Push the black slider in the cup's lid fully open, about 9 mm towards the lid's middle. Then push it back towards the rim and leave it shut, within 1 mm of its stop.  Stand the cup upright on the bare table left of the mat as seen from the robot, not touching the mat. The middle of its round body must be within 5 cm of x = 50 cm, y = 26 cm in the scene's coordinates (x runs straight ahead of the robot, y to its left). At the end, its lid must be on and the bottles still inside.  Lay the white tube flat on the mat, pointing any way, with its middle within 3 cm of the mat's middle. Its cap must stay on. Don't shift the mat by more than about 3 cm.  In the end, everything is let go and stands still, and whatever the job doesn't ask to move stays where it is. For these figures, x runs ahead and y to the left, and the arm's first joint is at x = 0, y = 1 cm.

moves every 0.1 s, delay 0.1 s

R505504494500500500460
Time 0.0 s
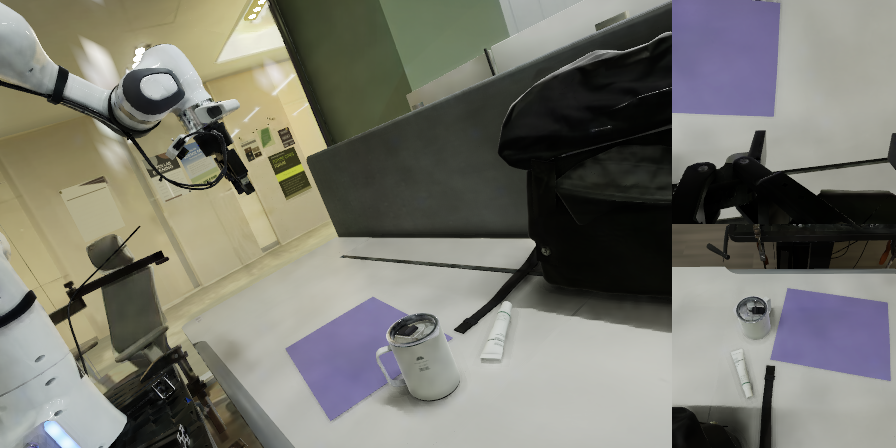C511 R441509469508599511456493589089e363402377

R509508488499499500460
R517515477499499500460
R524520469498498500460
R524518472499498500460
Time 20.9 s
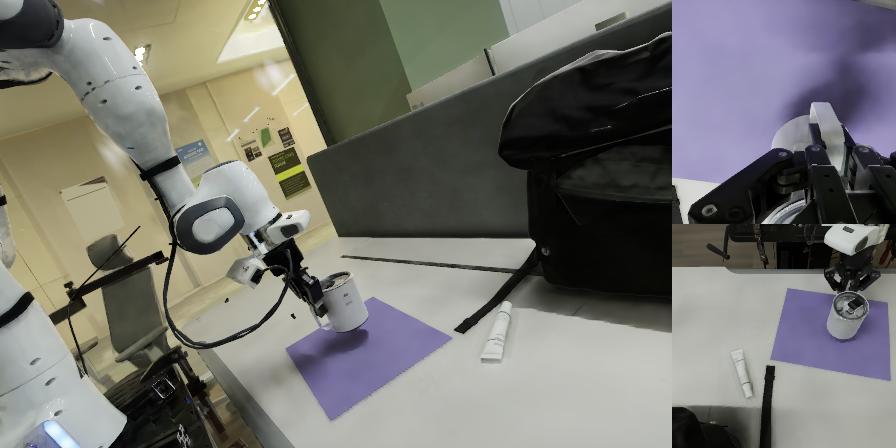C511 R459576433513599509444500583015e406417398

R484493539500487499490
R481493544500485499490
R486494537500488499490
R485494539500488499490
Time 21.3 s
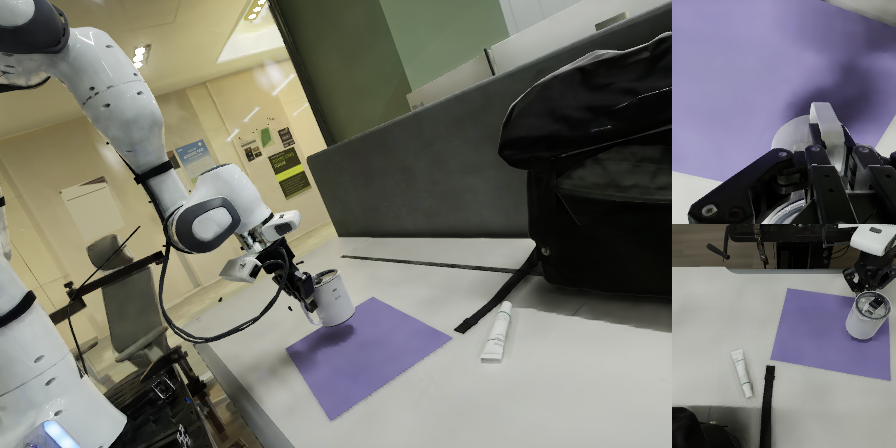C511 R453576443513599511435500576015e403417402

R484495540500487500490
R482496545500486500490
R486497537500488500490
R485498539499488500490
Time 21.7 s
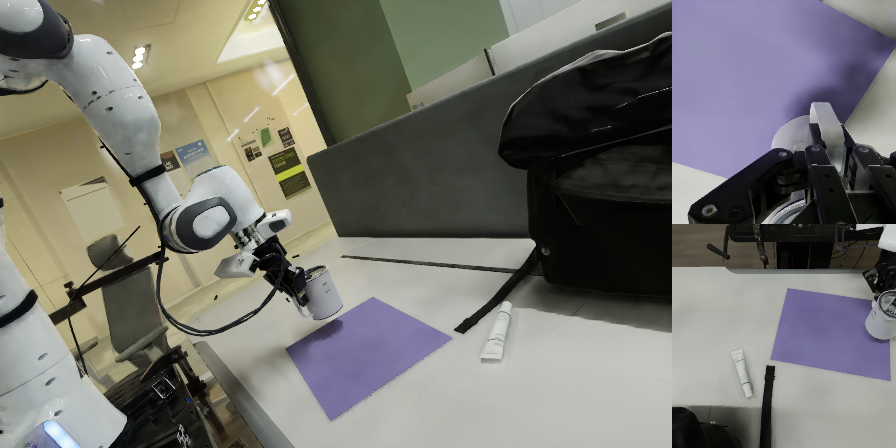C511 R447574453512598514426500568015e400417405

R483499541499487501490
R481500546498485501490
R485501538498488501490
R485505540498488501490
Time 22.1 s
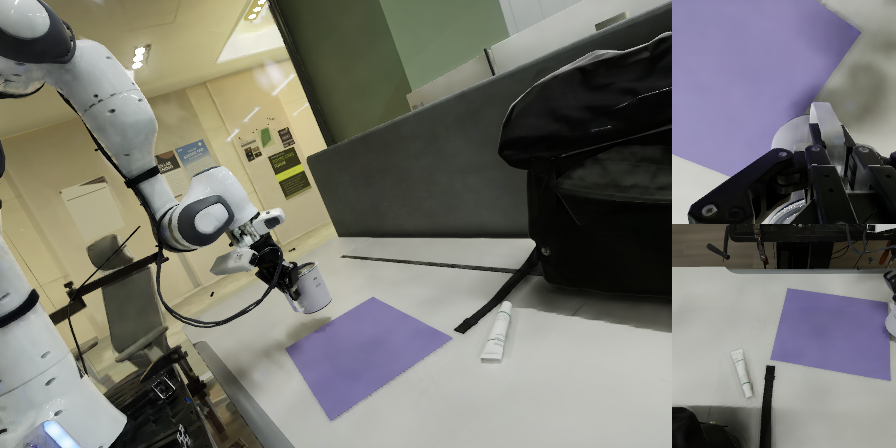C511 R441573463511598515419500559015e398417408

R483508541498487501490
R482510545498485501490
R486510537498488501490
R489516533498489500490
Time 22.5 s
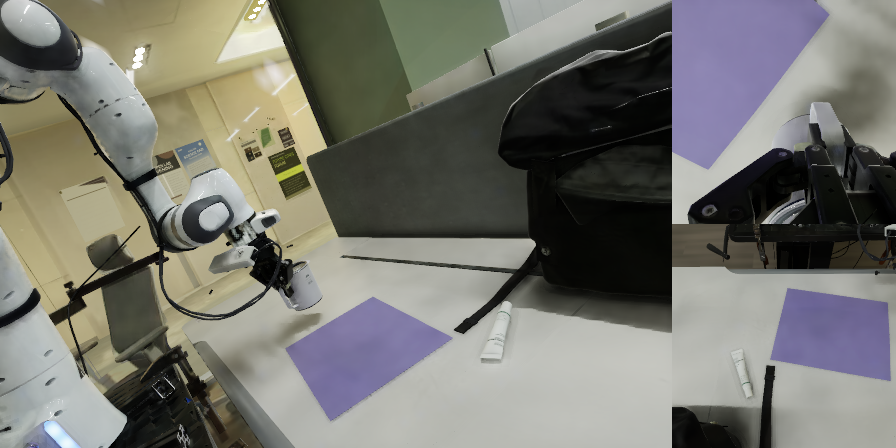C511 R435574473509598516413499549015e396419412

R492520527498489500490
R493522525498489500490
R496520522499491500490
R499520518499493500490
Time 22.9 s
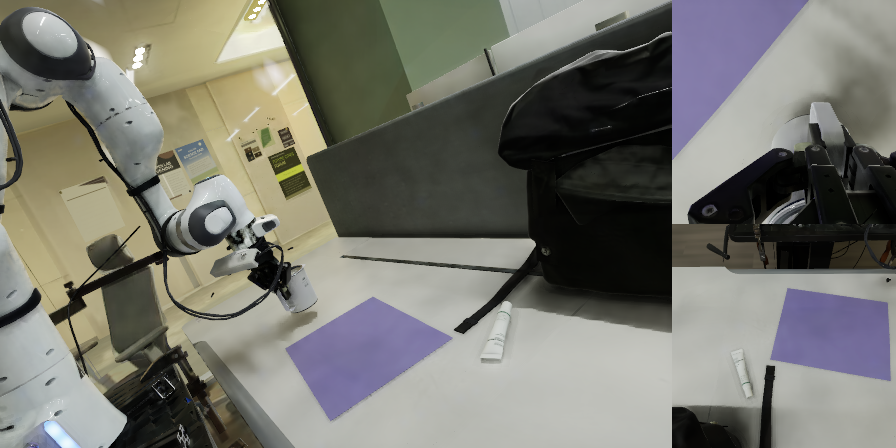C511 R432579478507598516409500542015e397422416

R500519515500494500490
R501517513500494499490
R501516512500494499490
R502515512501495499490
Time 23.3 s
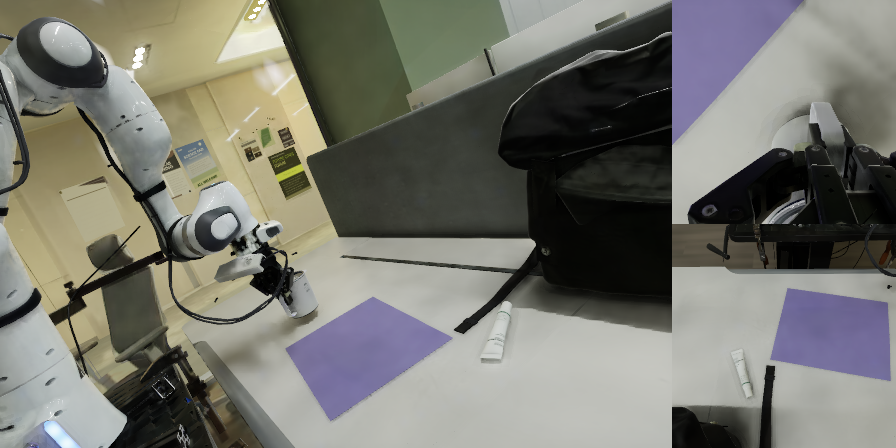C511 R432583479506599515408499539015e399425418

R502515511501496499490
R502514511501497499490
R502512510
R502509510
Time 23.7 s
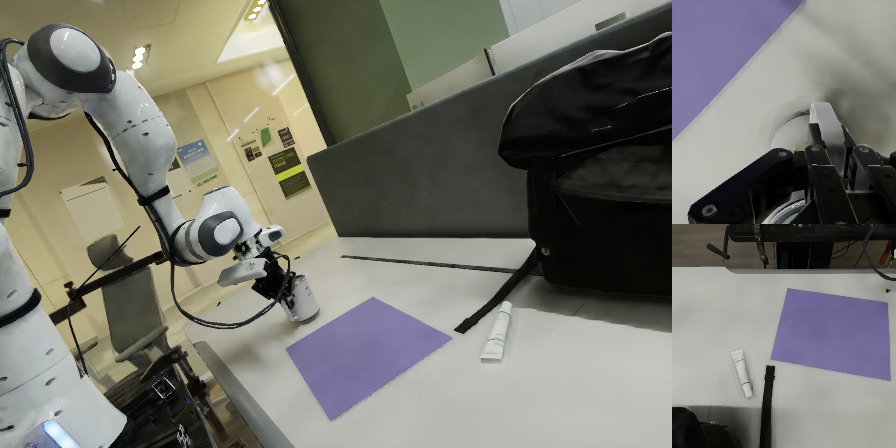C511 R432585480506599515408499538015e400427420

R503507510
R503505510
R503504510
R502504509
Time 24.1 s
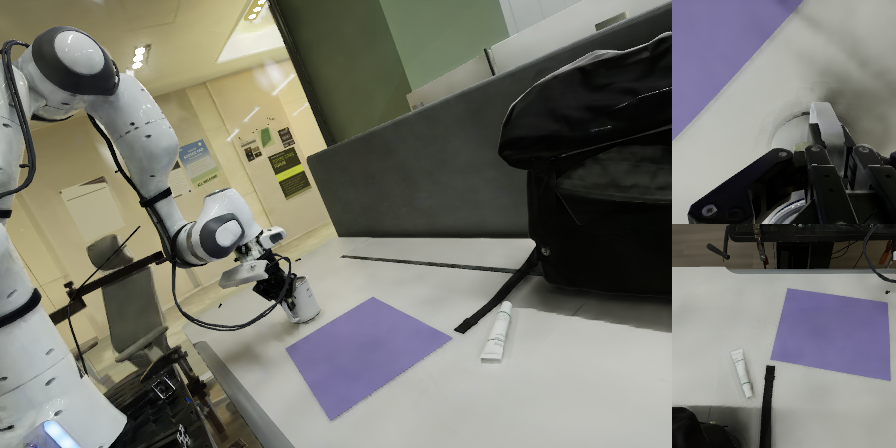C511 R432586480506599516408499539015e401428421

R502504509
R502504507
R501504505
R501502503
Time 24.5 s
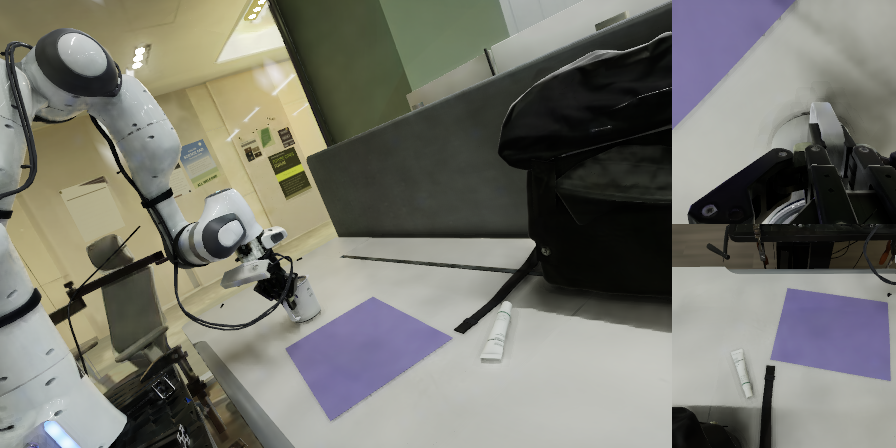C511 R432587482506598516407500536015e401429421

hold
hold
hold
hold
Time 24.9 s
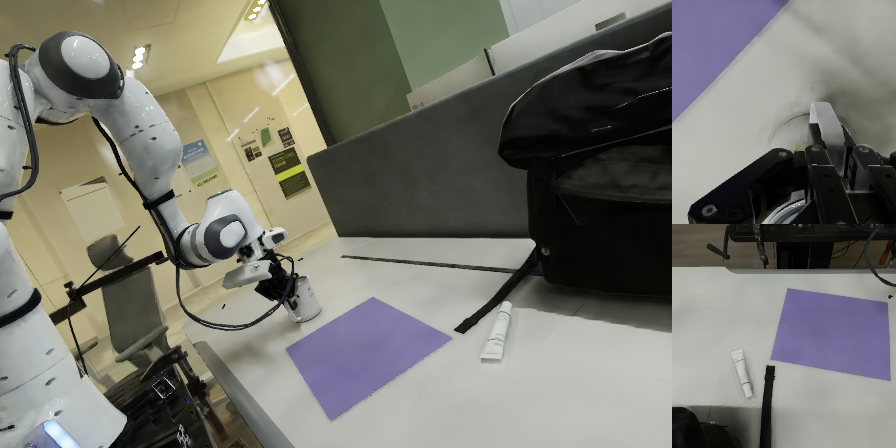C511 R432587482506598516407500536015e401430422

hold
R500499498500500500534
R500499498500500500534
R499499498499500500534
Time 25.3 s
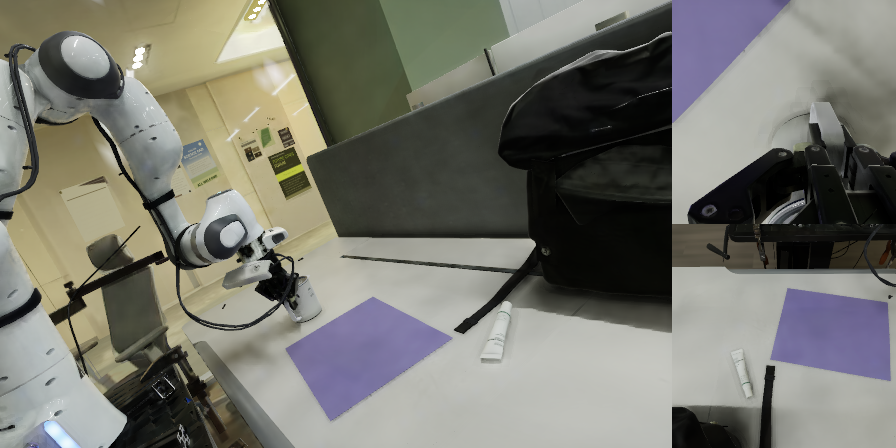C511 R433587483507598517407500536024e401430422

R498500497499500501524
R497501496499500501515
R497501496499500501506
R497501496
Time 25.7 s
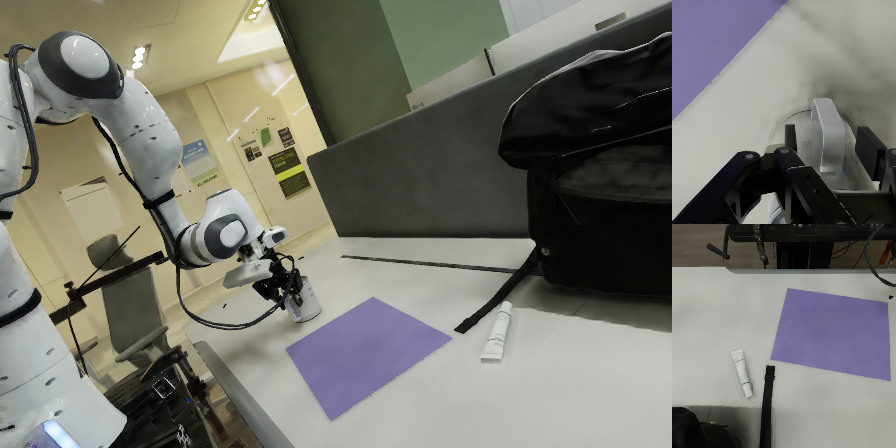C511 R433587483507598517407500536049e401430422

R497501496
R497501496
R497501497
R498500498
hold
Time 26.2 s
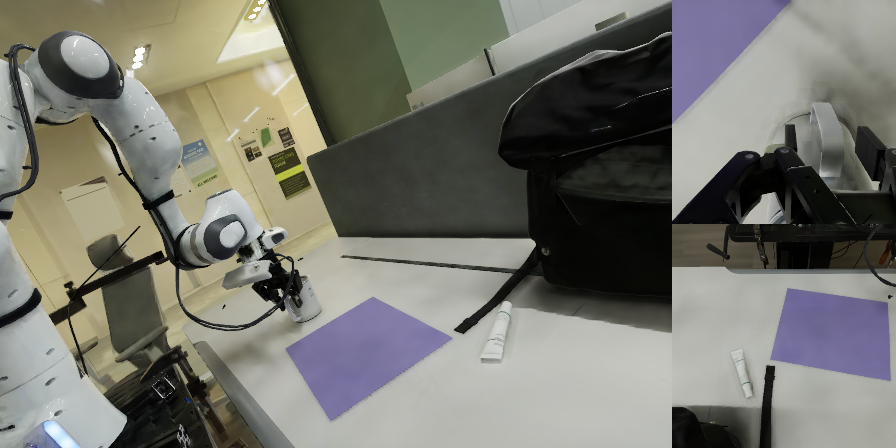C511 R432587482507598517407500536049e401430422

hold
R498491496
R497483493
R497466489
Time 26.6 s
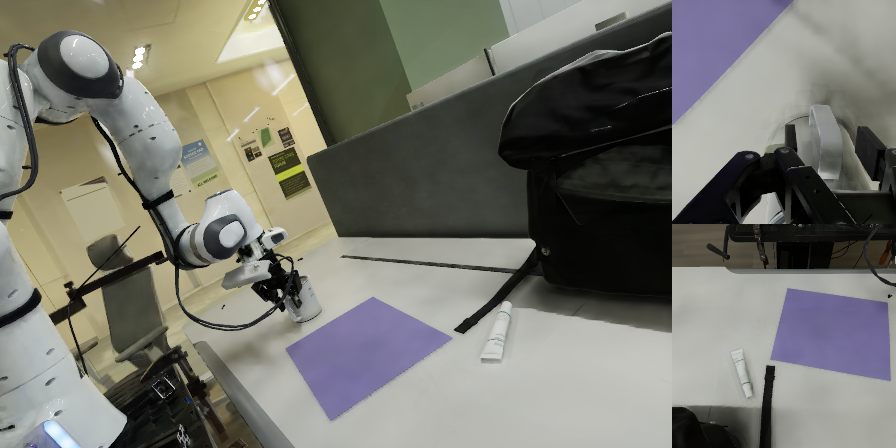C511 R432586482506598516407500536049e400428420

R498452486499501500500
R510454479499502500507
R520460473499502500507
R529470468499503501505
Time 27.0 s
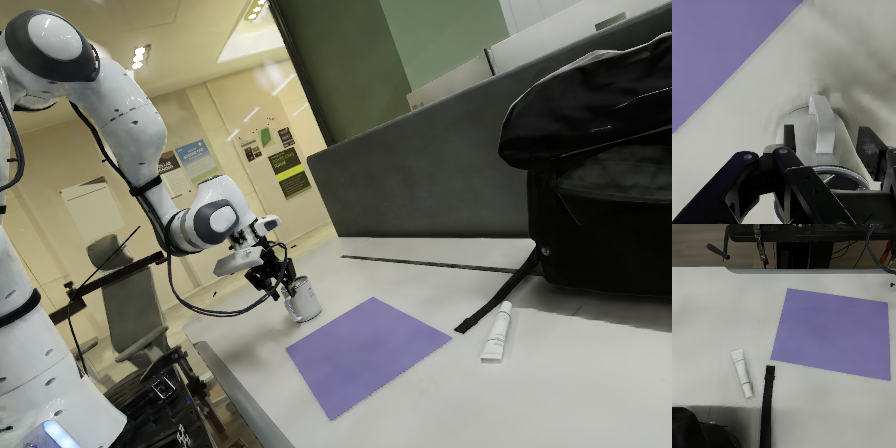C511 R434575478506599515407500538056e398421413

R524483474
R527492475499501501500
R528499477499501501500
R533502476
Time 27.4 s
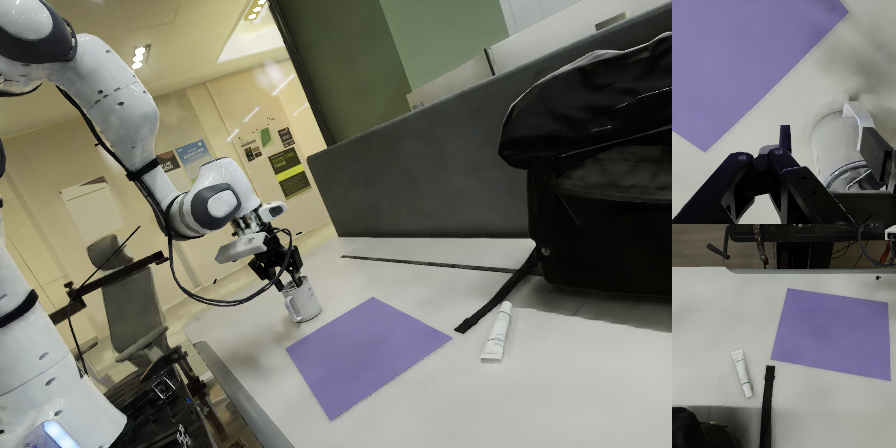C511 R442571469506599513408500540056e399417405

R528502482499501501500
R531503482
R533504483499501501500
R538505481499502501500
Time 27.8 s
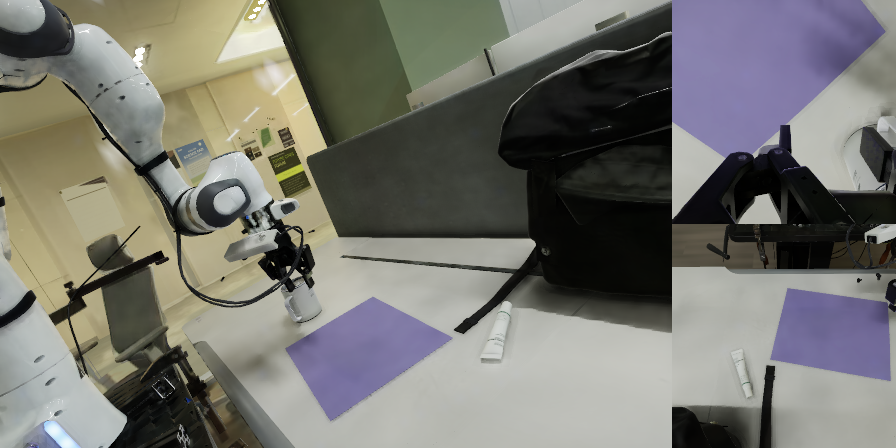C511 R451571461506599511409500542056e402417402

R533505487
R536507486
R538509485500501501500
R542512482
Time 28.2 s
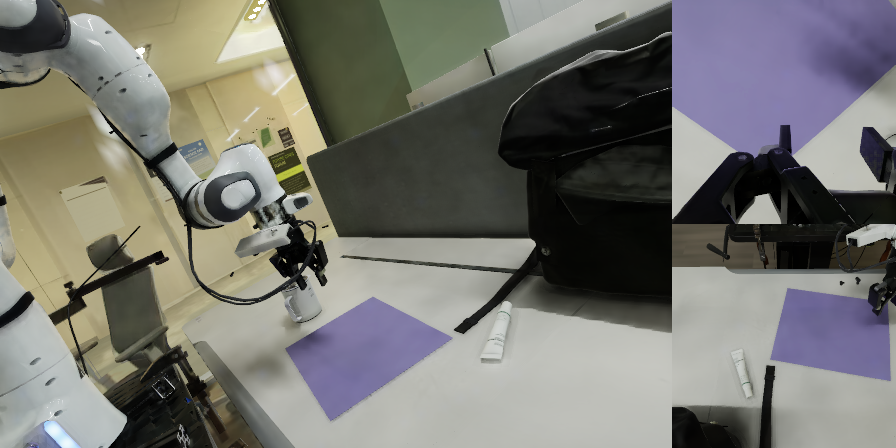C511 R460570453506599510410501544056e405417399

R536512487500501501500
R537512486500501501500
R538513486500502501500
R543513482499502501500
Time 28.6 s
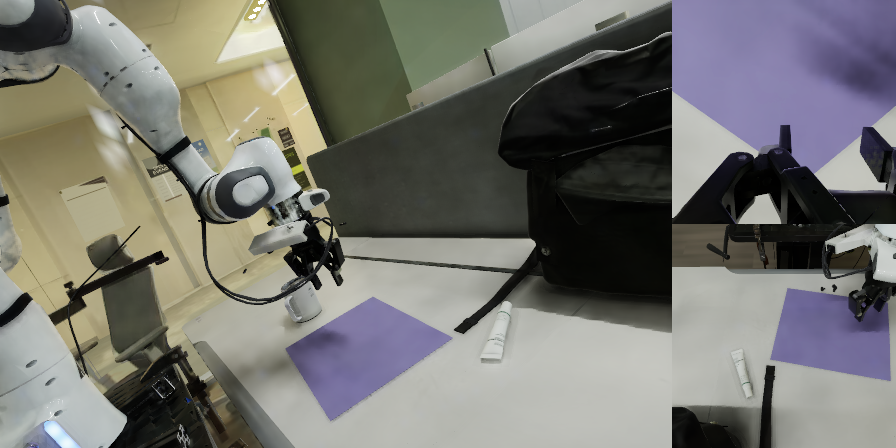C511 R469571447505599509411501546056e410419396

R538512486
R540513484
R541513483500501501500
R545514480499501501500
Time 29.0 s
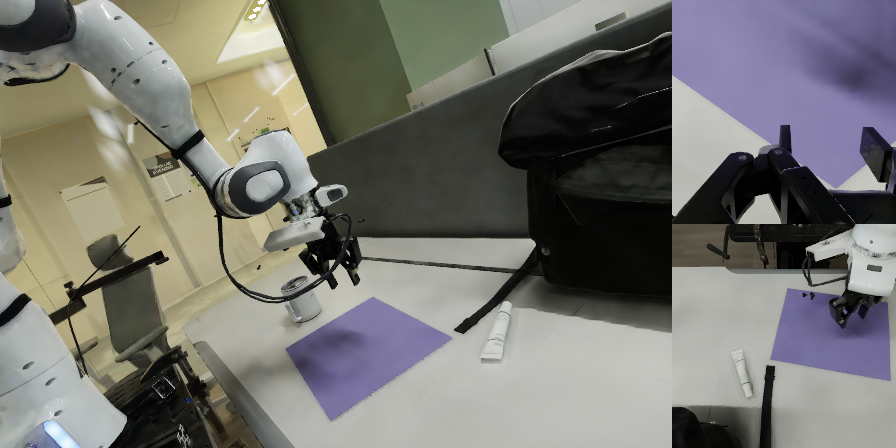C511 R479572440505600507412500548056e414421394

R539513484
R540514483499501501500
R541514483
R545514480499501501500
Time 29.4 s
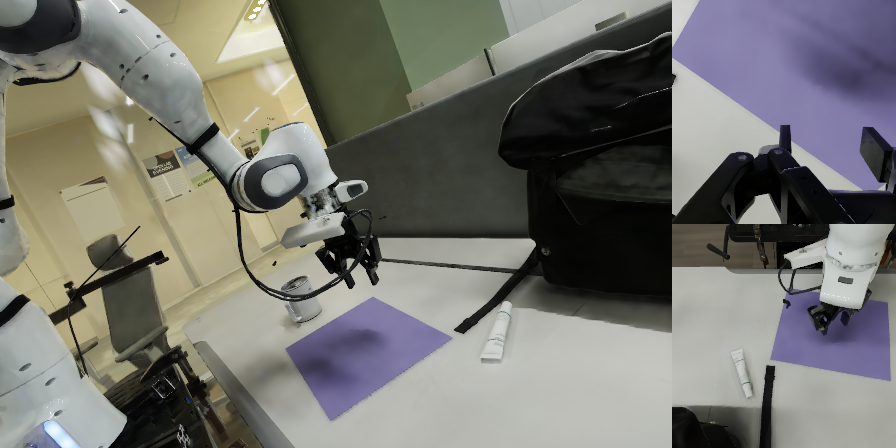C511 R488573433504600506413500550056e418423391

R539514484
R541515482500501501500
R542516481500501501500
R546516478499501501500
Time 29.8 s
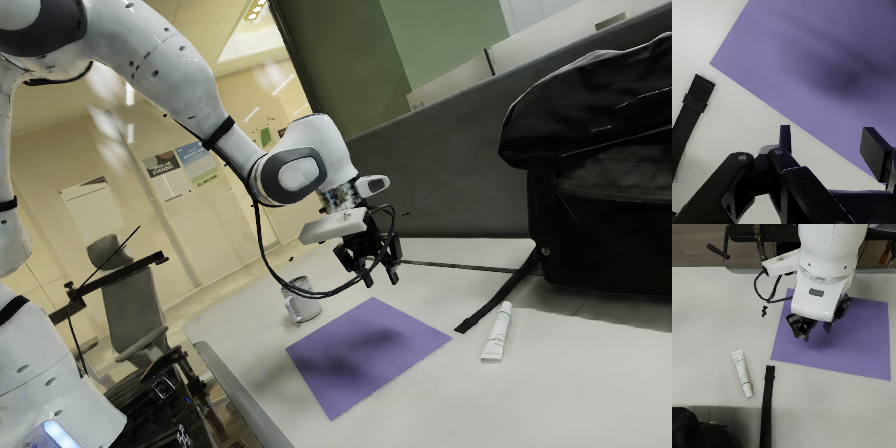C511 R498573426503600505415500552056e422426389

R539515483
R541516483499501500500
R542516483
R546516479499501501500
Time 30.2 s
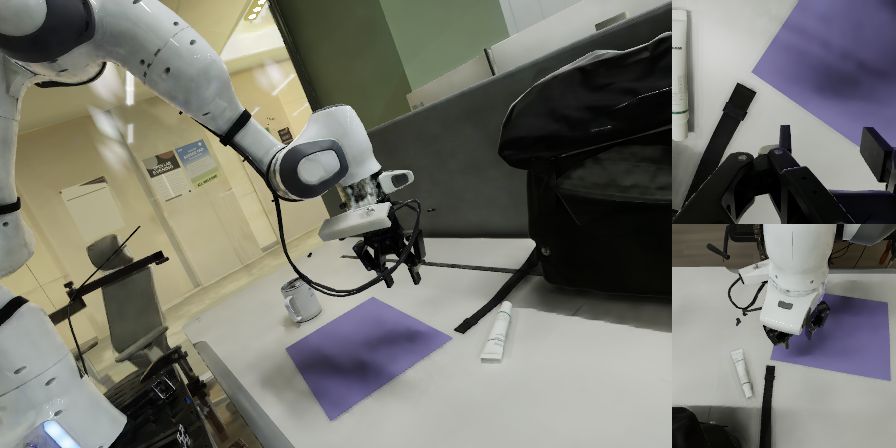C511 R507574419502600503416500554055e426430387

R539516483
R541516481499501501500
R543517481
R546518478499501500500
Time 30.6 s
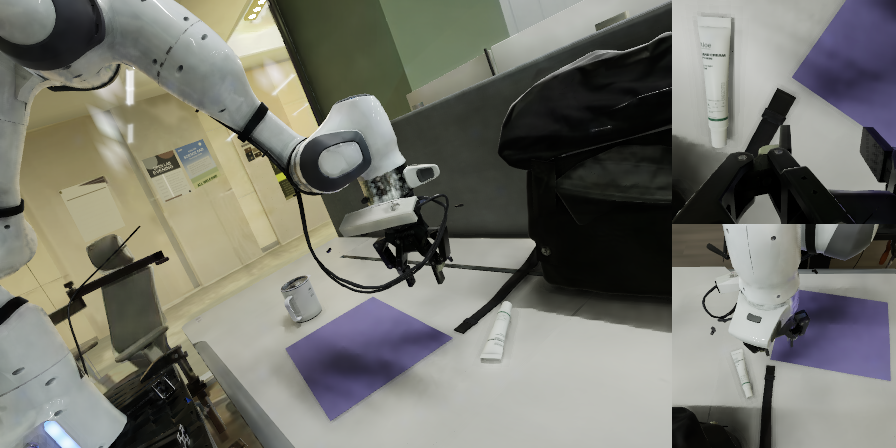C511 R517575412501600502417500556055e430434384

R540517483
R538518484500501500500
R534518487
R532517488500500501500
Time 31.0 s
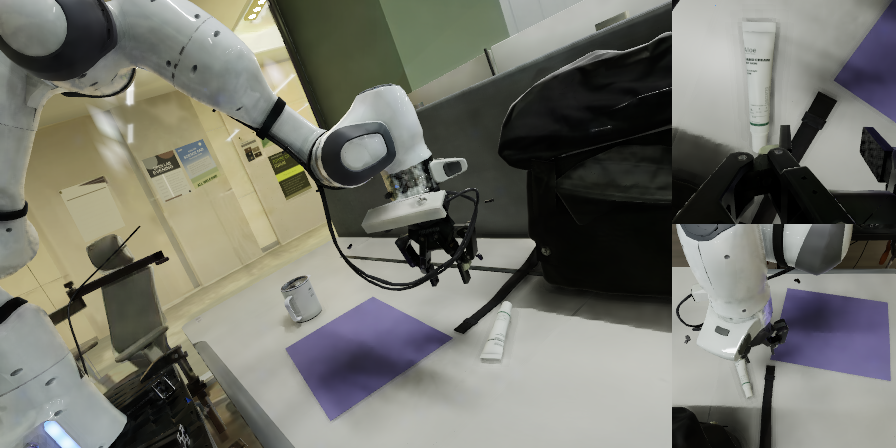C511 R526576406501600501419500558055e434439383

R529516490
R526516492
R523516495500499500500
R520515496
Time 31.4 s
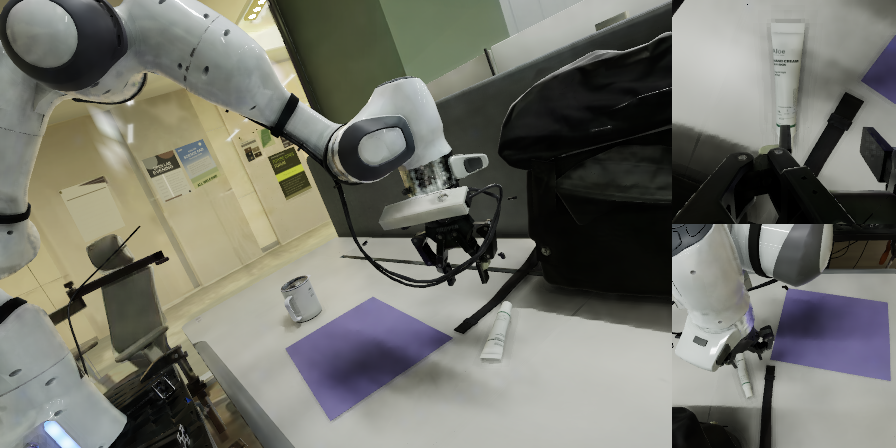C511 R532576402500600501419500559055e436443381

R518515497
R517514496500499500500
R516514496
R516514496
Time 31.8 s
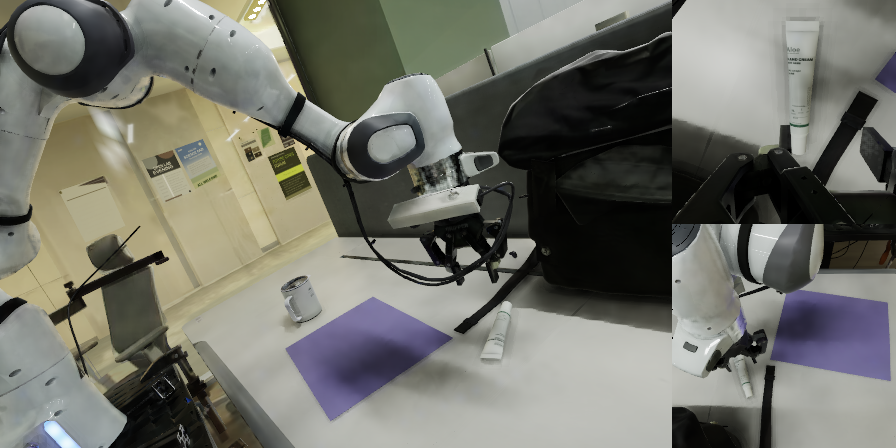C511 R535577400500600500419500559055e438445381

R513515498
R511515499
R509514501
R508514501
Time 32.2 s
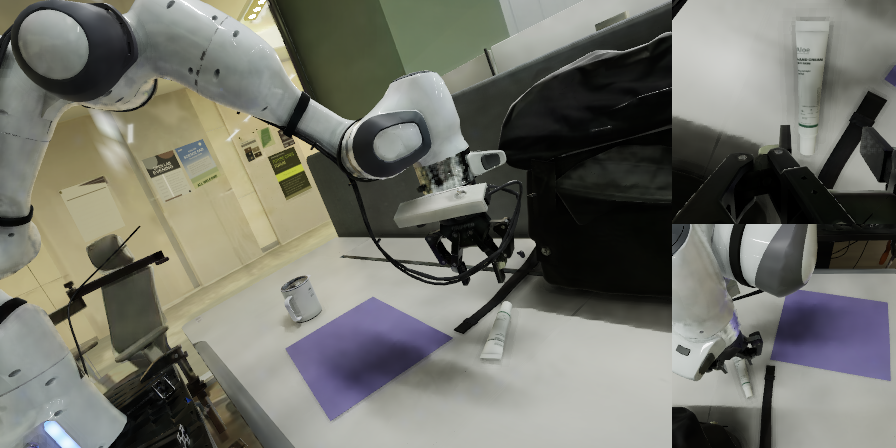C511 R536577399500600500419499559055e439447380

R507513502
R507513502
R506512501
R505509501
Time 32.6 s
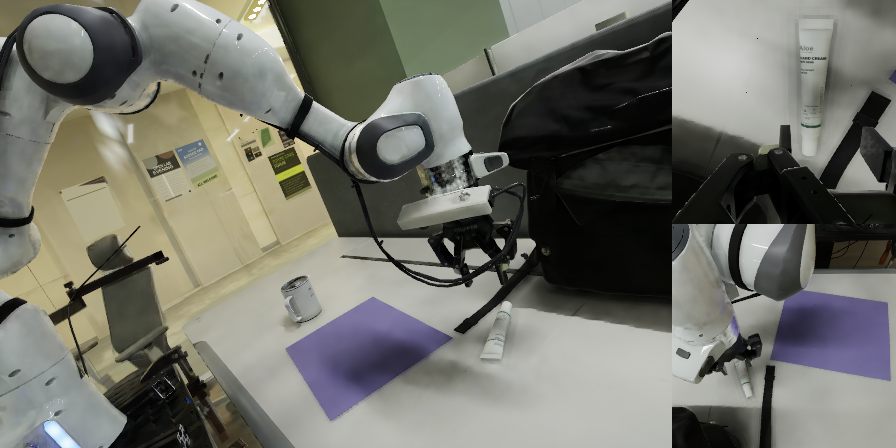C511 R537579400499600500419499558055e439448380

R503504501
R502500502
R501498502
R499497502
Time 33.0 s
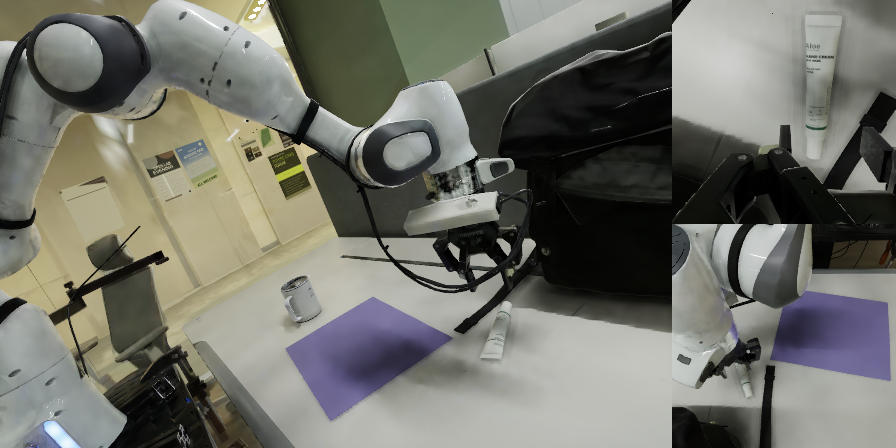C511 R538581400500600501419499558055e440451381

R498498501
R497499501
R498499500
R498499500
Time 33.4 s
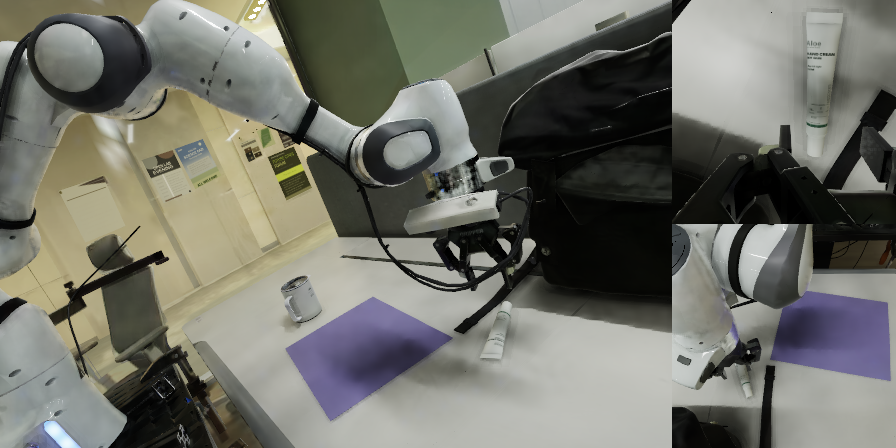C511 R538581400500600500418500558055e440451381

R498499500
R498498500
R498498500
R498498500
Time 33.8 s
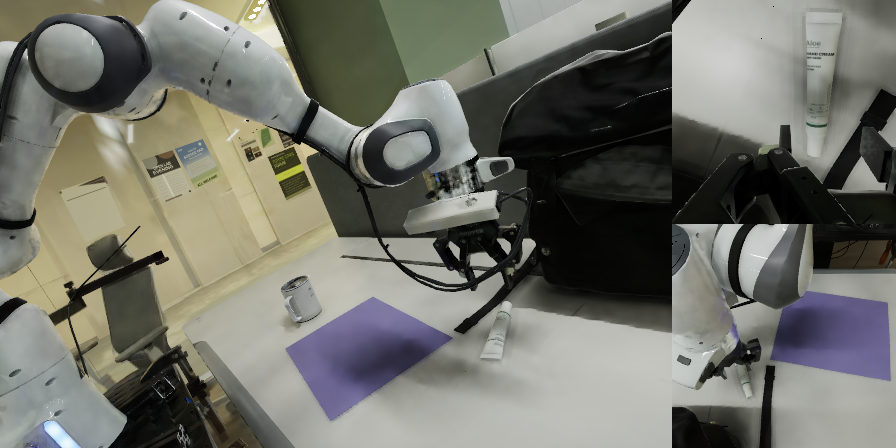C511 R538581400500600501419499558055e440450381

R498498500
R498498500
R498498500
R498499500
R498499500
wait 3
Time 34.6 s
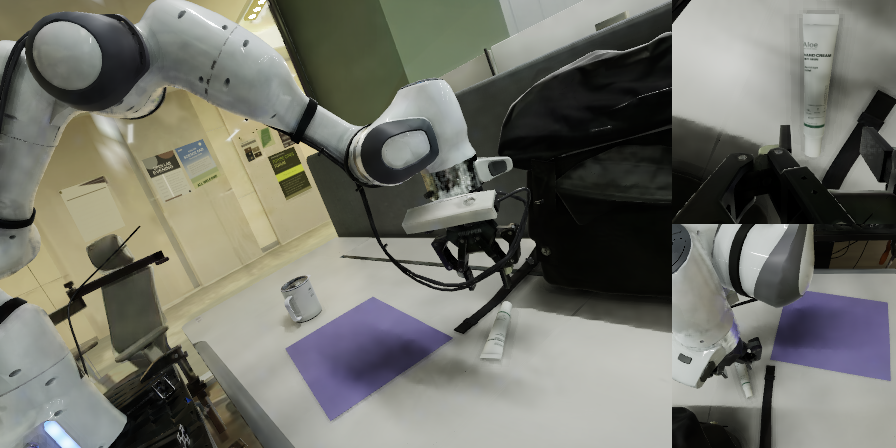C511 R538580400500600501419499558055e440450381

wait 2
R499508498
R498515496
R496526494
R496534493
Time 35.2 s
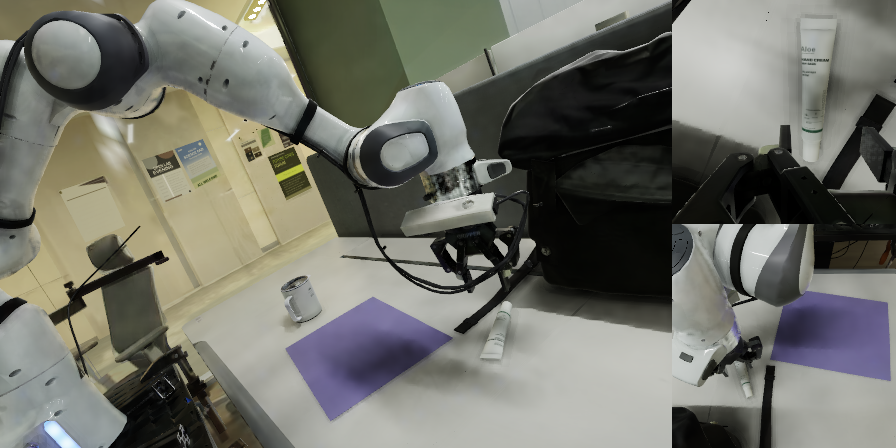C511 R536582399499600500419499558055e440450381

R499531495
R501532496
R503529498
R504527498
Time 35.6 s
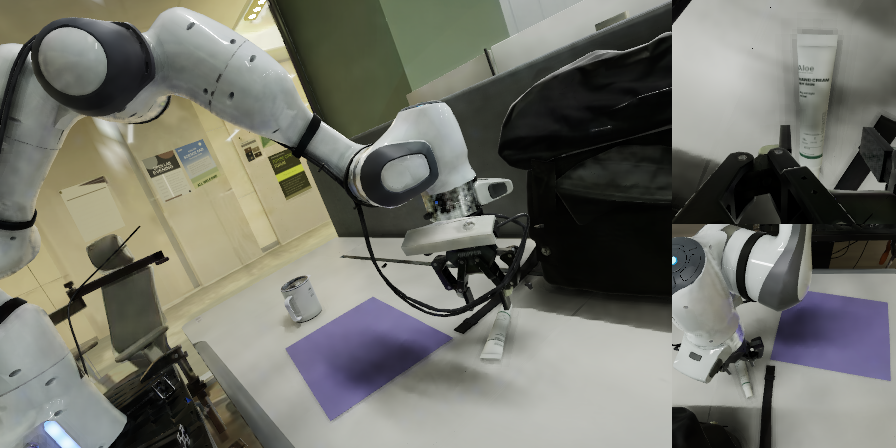C511 R534589397499600500419499558055e441453381

R505525499500499499500
R507520499
R508518500
R510517501
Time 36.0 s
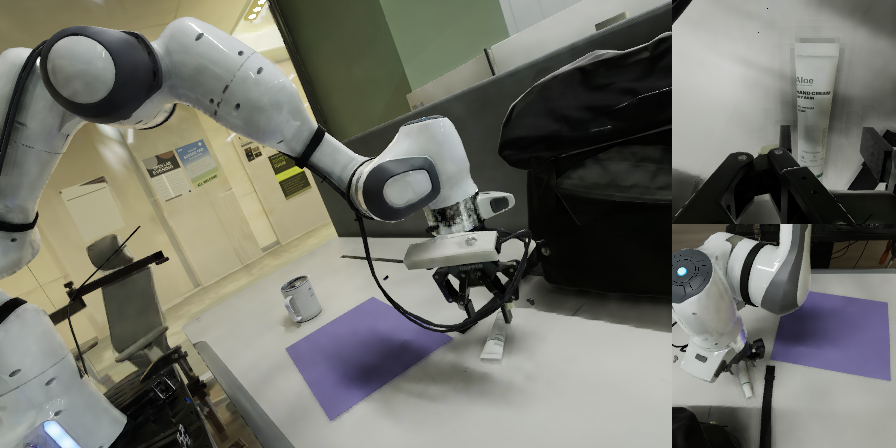C511 R532594396498600500419499558055e442455381

R511518501
R511519502
R511520502
R511517502
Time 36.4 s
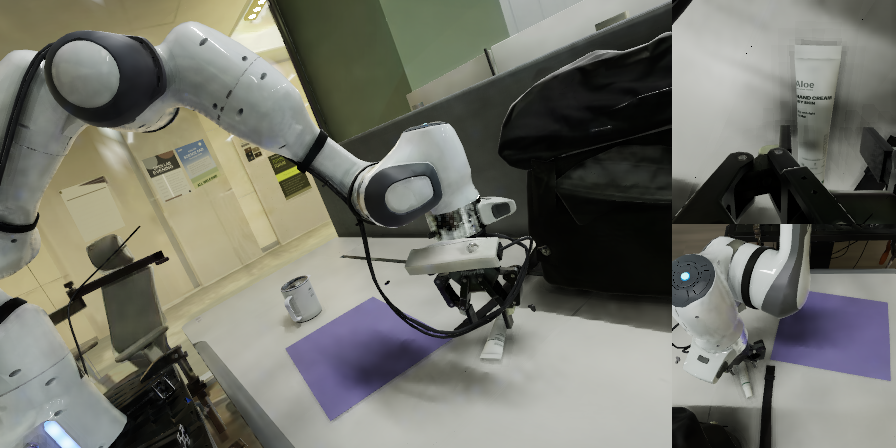C511 R532596396498600500419499558055e443457381

R511514502
R511512502
R511510502
R510509501
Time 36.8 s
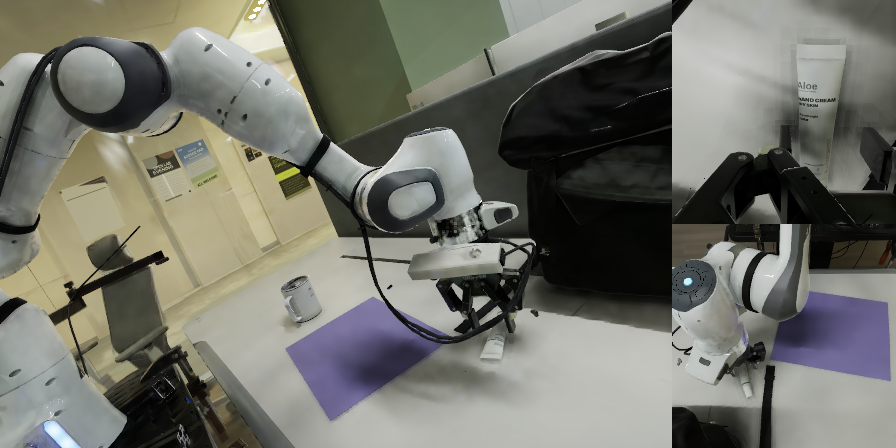C511 R533598397499600500419499558055e444459381

R507506501
R505503500
R502500500
hold
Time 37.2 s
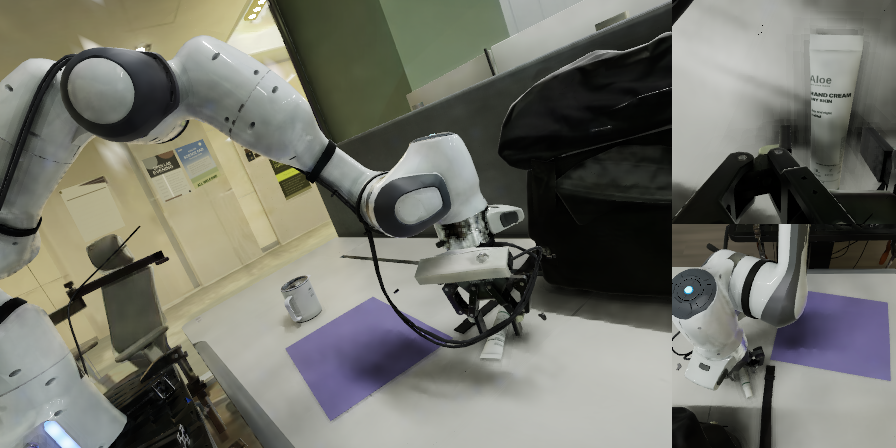C511 R535600397500600500418500558055e444461381

R499498500
R498498500
R497499500
R497499500
R497499500
R497499500
R497499500
R498499499
R498499499
R498499499
R498499499
R498498499
R498498500
R499498500
R499498500
R499498500
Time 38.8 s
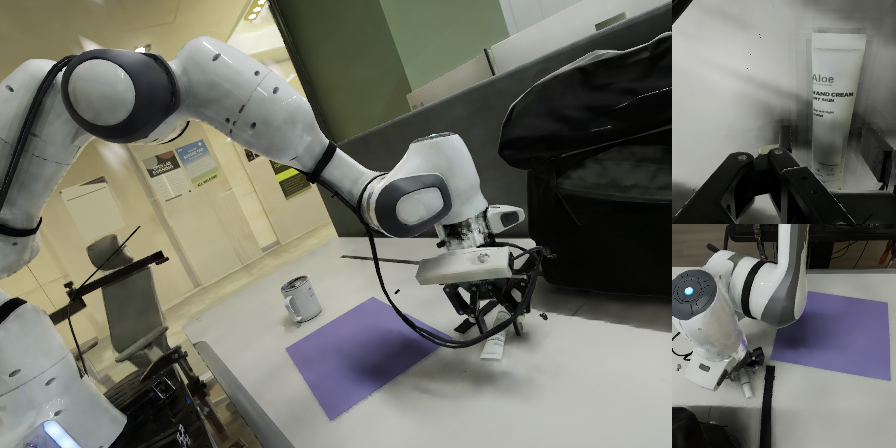C511 R535600397500600500418500558055e444462381

R499498500
R499498500
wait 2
R500500500500500500460
R500500500500500500460
